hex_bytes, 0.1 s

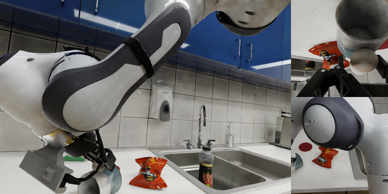R -107 185 444, 36 66 66, -88 -1 48, 56. Camera 291, -1 -6 100, 100 -9 0

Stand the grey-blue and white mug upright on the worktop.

7FB8008008028078075C1
